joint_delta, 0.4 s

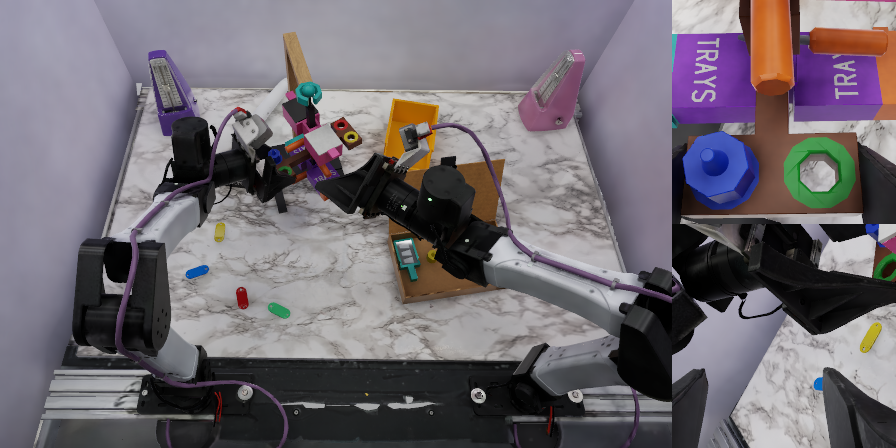R joints 48 77 51 25 -2 48, 277 56 282, 63 78 -4, 50 -44 -75, 50. L joints -3 88 51 15 52 17, 395 157 174, 52 -82 -25, -85 -53 0, 70. Camera -175 60 936, 50 -1 -87, 0 -100 1

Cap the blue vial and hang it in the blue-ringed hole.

R494495497495489493497 L501500501495504503490
